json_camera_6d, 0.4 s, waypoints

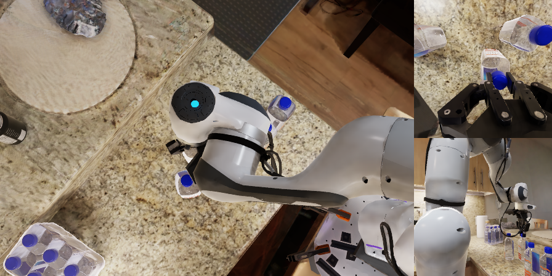R -30 8 987, -1 19 98, -86 50 -11, 29. Camera 1150, 0 -20 -98
{"arm": {"position": [-0.030, 0.008, 0.987], "rotation": [0.516, 0.843, -0.154, -0.857, 0.505, -0.106], "gripper": 0.029}}

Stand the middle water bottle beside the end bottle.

{"arm": {"position": [-0.026, 0.007, 0.970], "rotation": [0.516, 0.840, -0.170, -0.857, 0.507, -0.098], "gripper": 0.000}}
